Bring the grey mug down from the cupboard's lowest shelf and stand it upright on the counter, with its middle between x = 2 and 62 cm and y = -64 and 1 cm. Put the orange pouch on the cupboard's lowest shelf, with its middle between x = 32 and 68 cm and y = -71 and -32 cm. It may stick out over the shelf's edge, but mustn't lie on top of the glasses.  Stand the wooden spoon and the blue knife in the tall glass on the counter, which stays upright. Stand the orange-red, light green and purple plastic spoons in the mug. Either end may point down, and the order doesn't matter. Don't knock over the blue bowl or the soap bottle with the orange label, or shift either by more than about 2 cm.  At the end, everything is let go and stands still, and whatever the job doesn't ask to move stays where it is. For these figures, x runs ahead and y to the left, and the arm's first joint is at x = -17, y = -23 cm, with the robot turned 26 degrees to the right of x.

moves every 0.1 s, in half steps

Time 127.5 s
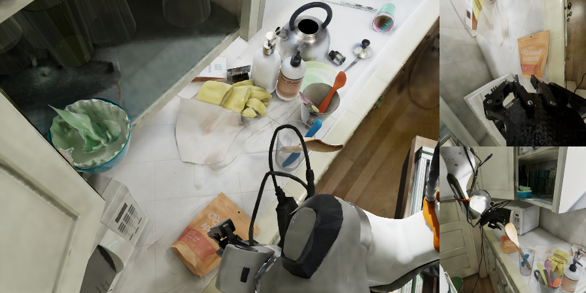C563 R494680289457578546538562431040e603553292

R481568432517494501500
R483560443512496500500
R481564448514494501500e406546530
R479564461518492503500e407550527
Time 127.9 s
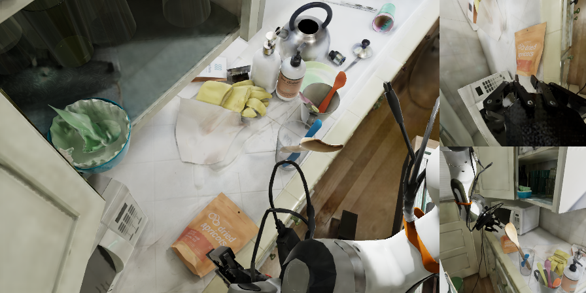C563 R493687281452572550539569439040e594557294

R480564466518492503500
R482564466517492501500
R485552474512496500500
R485546483512496500500
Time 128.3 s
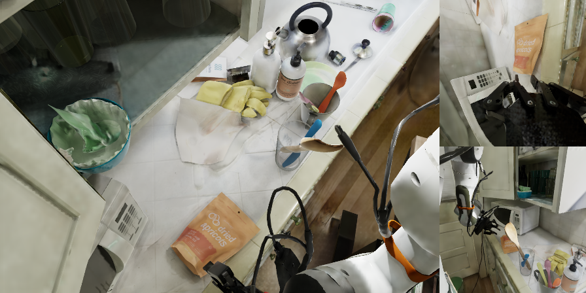C563 R491693277447566553540575447040e585562296

R484542493513496502500
R486540499514496501500
R489540502514496501500
R491540501514496501500
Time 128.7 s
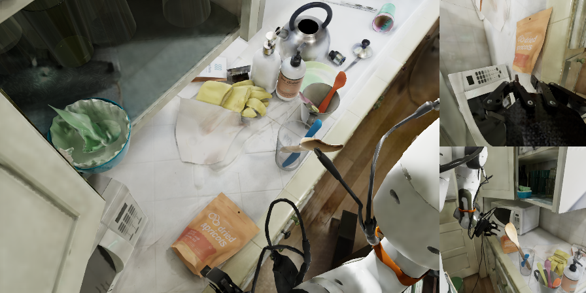C563 R490696276444562555540579453040e581565296

R491540501514496501500
R491538501512496500500
R494534501509498499500
R495528503506502499500
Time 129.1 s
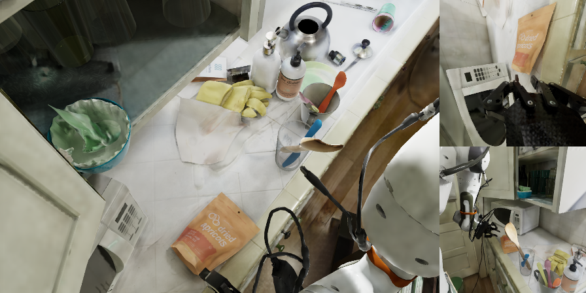C563 R489698276441558556540581458040e578567295

R496522505505502497500
R496518505505502497500
R499518505
R499518505505502497500
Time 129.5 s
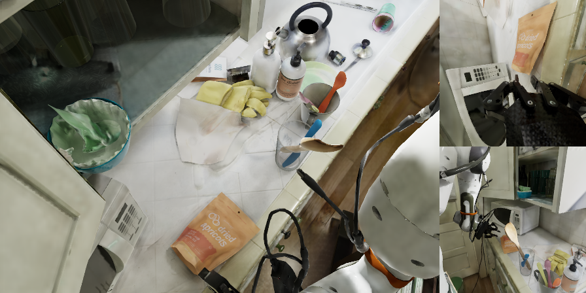C563 R489699276441557557540582459040e577568295

R499518503
R498514501
R498508501
hold
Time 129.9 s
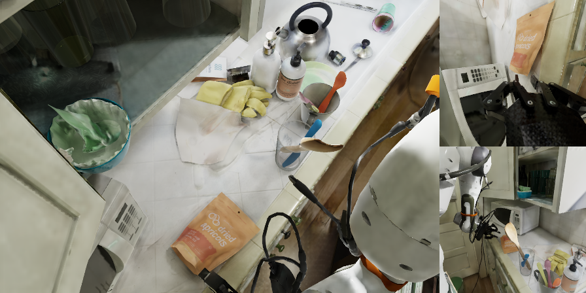C563 R489701276442557558540582459040e575570295

hold
R501494502
R501494502
R503496501
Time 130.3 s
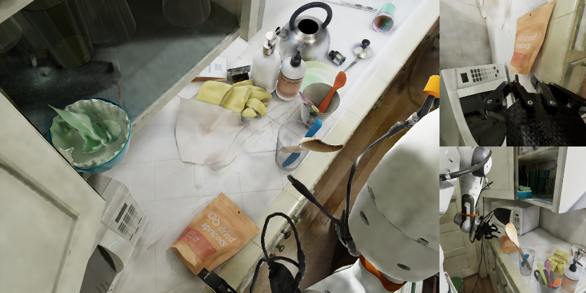C563 R488702276442557558541582459040e574570295

R503496501
R503496501
R503496501
R503496501
R503496501
R503496501
R503496501
R503496501
R503496501
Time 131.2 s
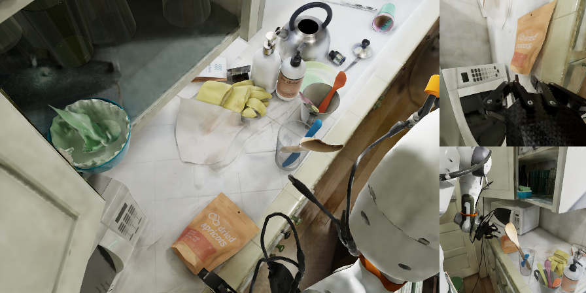C563 R488701276442557558541582460040e575570295

hold
R504500500
R504502500
R504502500
hold
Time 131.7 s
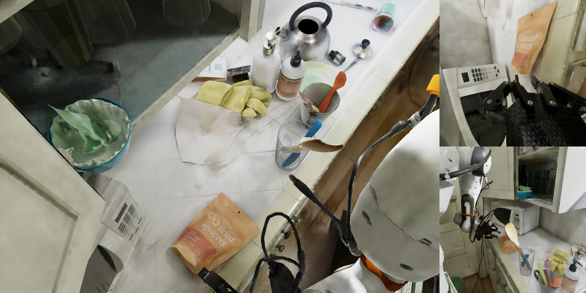C563 R489701276442557558541582460040e575570295

hold
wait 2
R493514509497502499540
R488528514497502499540
R478538525497502499540
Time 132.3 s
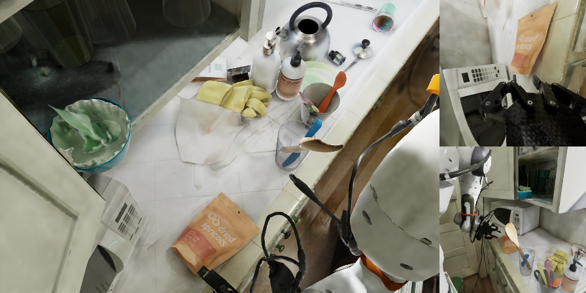C563 R489701277442557558541582460054e575570295

R467548531497502499538
R457554533497500499530
R450556530496498500521
R449552528496498500512
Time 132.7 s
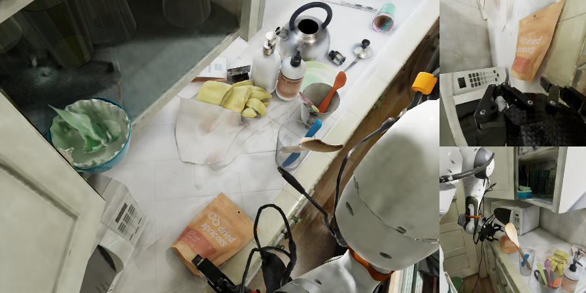C563 R486705282443557560541582460086e572572297

R451546524
R457540518
R460532514
R462528511
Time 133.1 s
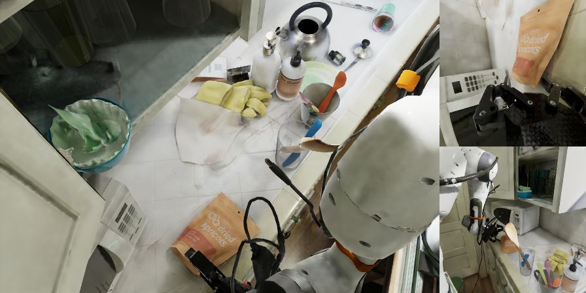C563 R482707286443557560540582460088e570575299

R465526511
R467526510
R468526512
R468526512
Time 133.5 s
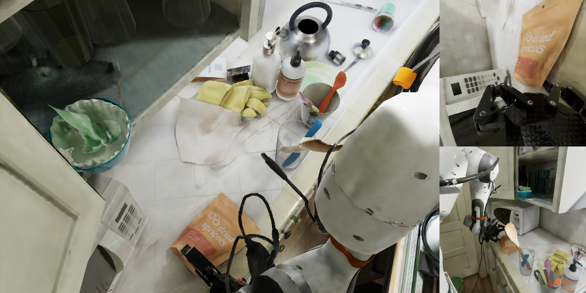C563 R480707288443557560540582459088e569575300

R472526507
R475524505
R479524501
R481524500
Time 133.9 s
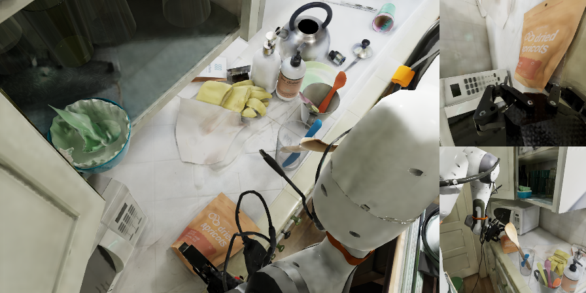C563 R479707289443557560540582459088e569576300

R481524500
R481524500
R484522500
R488518500
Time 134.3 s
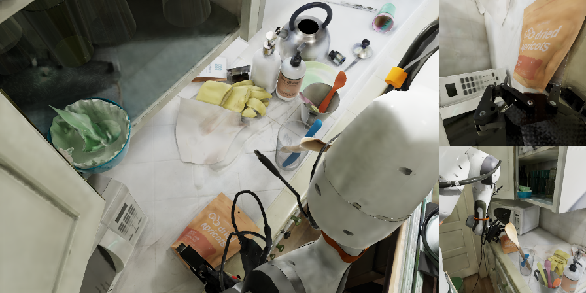C563 R477709289442557558540582459088e568577301

R493510500
R500508500
R504508500
R506508499
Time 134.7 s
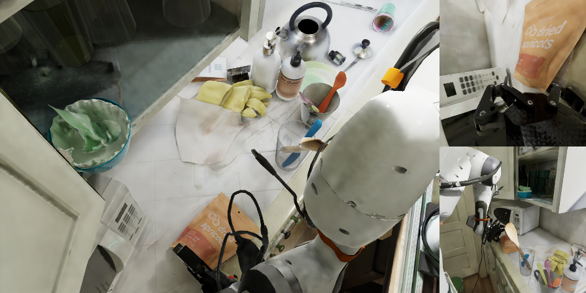C563 R476710289442557558540582460088e567578301

R507508500
R507508500499500498460
R507508500499500498460
R507508500500500500460
